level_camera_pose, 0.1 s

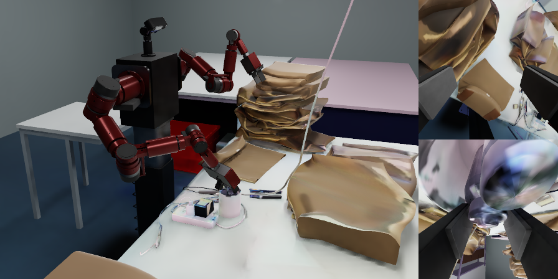R 92 753 1490, 46 81 37, -63 0 78, 36. L 278 447 2176, 51 84 -20, 19 -33 -93, 78. Camera 866, 0 34 94, 100 0 0
R523688623546581537437500578036 L570612794551584480519467407078

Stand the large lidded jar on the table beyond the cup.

R523684623546581537437500578000
